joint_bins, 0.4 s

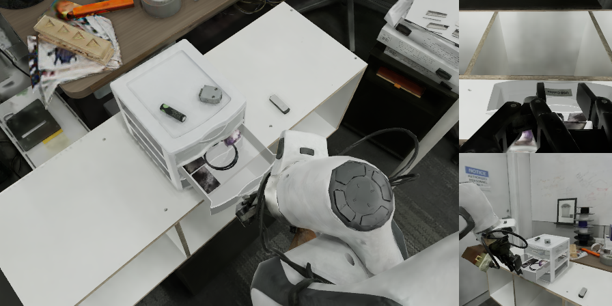R joints 4 0 -11 -159 7 185 -14, 486 -73 103, 42 -6 -90, 2 100 -5, 40. Camera 315 141 786, 35 -30 -89, -65 -76 0

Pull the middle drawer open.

136 128 124 129 146 128 114 0
